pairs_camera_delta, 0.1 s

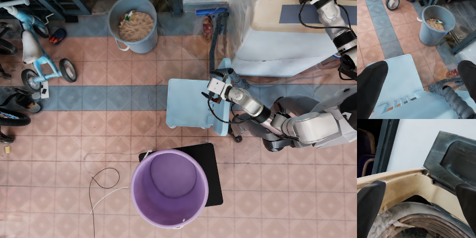R 450 -515 800, -54 -84 -8, 81 -49 -33, 83. L 130 -147 948, -62 -40 68, 40 -90 -16, 83. Camera 1704, -6 -5 -100

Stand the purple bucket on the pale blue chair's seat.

L: position x=-10 y=+18 z=-6 rotation rx=-0.4 ry=+1.5 rz=-4.4
